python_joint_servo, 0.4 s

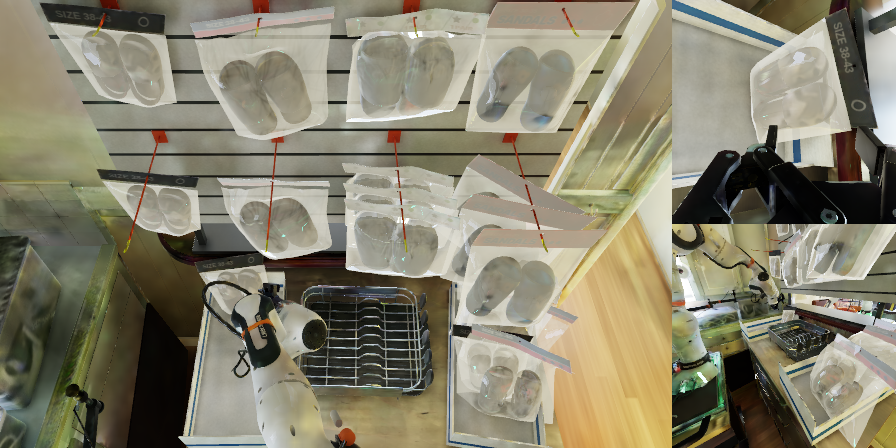R joints 24 6 -3 -124 80 164 27, 638 227 233, 55 50 -66, 77 -1 63, 64. Camera -16 2 1504, 59 2 -80, 3 -100 0
arm.servo_j([0.416, 0.106, -0.056, -2.169, 1.396, 2.871, 0.474])
arm.gripper.move(0.064)

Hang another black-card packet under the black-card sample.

arm.servo_j([0.762, 0.340, -0.436, -2.001, 1.771, 2.860, 0.059])
